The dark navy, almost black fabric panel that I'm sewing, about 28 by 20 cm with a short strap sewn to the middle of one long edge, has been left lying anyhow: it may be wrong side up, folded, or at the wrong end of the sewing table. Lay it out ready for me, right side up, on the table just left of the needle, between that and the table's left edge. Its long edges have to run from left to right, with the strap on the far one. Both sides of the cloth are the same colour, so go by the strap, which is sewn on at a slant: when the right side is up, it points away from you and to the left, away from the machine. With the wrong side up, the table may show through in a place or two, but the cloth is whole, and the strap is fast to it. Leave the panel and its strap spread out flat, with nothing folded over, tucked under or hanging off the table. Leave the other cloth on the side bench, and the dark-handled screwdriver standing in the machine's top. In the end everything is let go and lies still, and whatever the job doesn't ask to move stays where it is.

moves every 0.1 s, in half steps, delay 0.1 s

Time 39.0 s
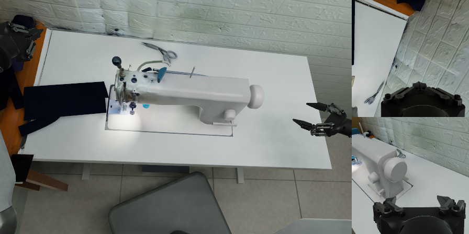C567 R629670324443558558572503569090e646647200 L432645363520553583463426556000e449636222

L499494502e489490496
L496496501
L499494502
L500496500
hold
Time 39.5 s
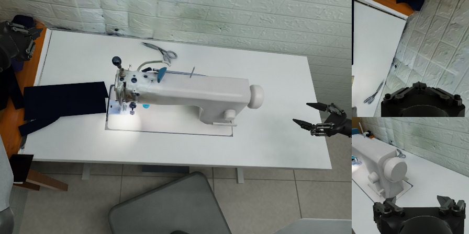C567 R629670324443558558572503569090e646647200 L432644363520552583462426556000e448635222

hold
hold
hold
L510524489492500506514
L522550478484500510508
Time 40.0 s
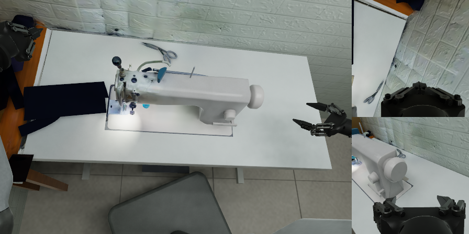C567 R629670324443558558572503569090e646647200 L432645363519554582463426557002e448636221

L530564472482502509505e523526493
L531566470482502509500e528530492
L530560472485500508500
L528558471485500508505
L531564470482500509510
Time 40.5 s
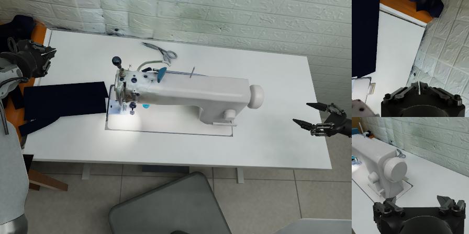C567 R629670324443558558572503569090e646647200 L439661356514567573469433567006e451640218

L529566469482500509509
L530562472482502509505
L529564469482502509507
L531562470482500509506
L531564470482500509500
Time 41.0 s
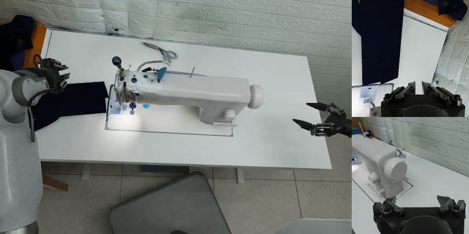C567 R629670324443558558572503569090e646647200 L445677348507579561474442577019e453643216

L532562473482502509507
L531566470482502509506
L531564470483500507500
L531564470483500507507
L531562470482502509506
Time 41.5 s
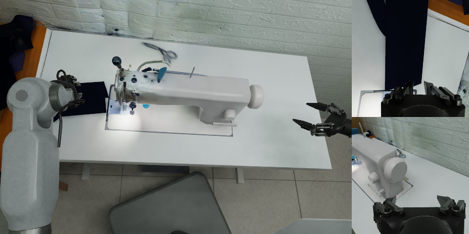C567 R629670324443558558572503569090e646647200 L451692341500587549478452585027e455645215

L530558472483502507500e500500500
L521540482490500505500e494496500
L511532485492500506506
L509528486492500506506
L513528485491500503500
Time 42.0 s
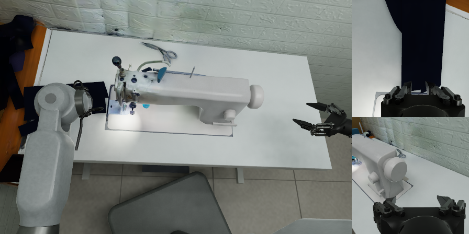C567 R629670324443558558572503569090e646647200 L456703336495592540481460590035e455645215

L512524489493500502500
L507520492495500503500
L507518492e489490503
L509518490495500503500e487488502
L501516492494500504500
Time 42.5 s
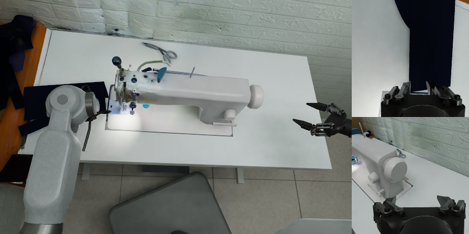C567 R629670324443558558572503569090e646647200 L458707334493593536481463591035e455645216

L504514493
L506514494496500501500
L506510496
L503504497e493494502
Le492494499
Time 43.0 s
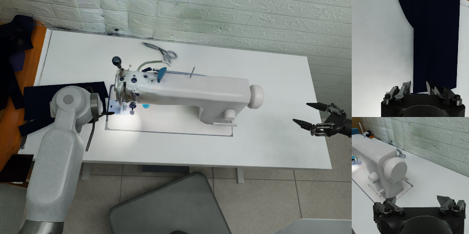C567 R629670324443558558572503569090e646647200 L460710333492594533482466592035e455644216

hold
hold
hold
L501516503500500500494
L502526507500500500494
L505532504
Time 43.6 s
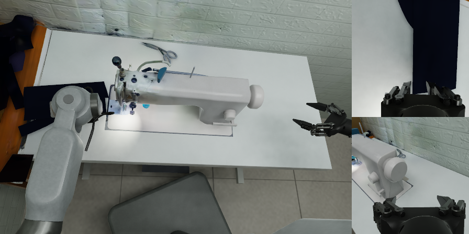C567 R629670324443558558572503569090e646647200 L459711334492594534482465592031e454644217

L504526499
L503520499
L502518501
L502518501
L502514501e495494503
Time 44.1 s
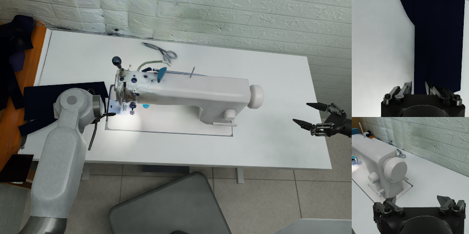C567 R629670324443558558572503569090e646647200 L459716334492594534482465592030e456644218

L503512499500502500491e493494502
L498510499499500502491
L497512497498500499488
L498510499498500499492
L499508497498500499495
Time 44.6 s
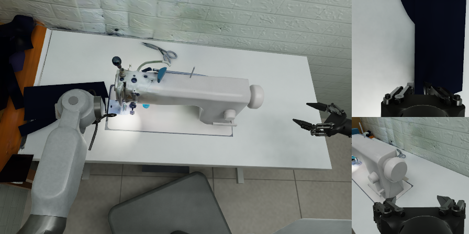C567 R629670324443558558572503569090e646647200 L459717335492594534482465592017e455644218

L501508496
L501506496
L501506496
L501506496
L501506496
L501506496
L501506496
L501506496
L501506496
L501506496
L501506496
L501506496
L502504494
L503506490
L503506490
L502504492
L500504494
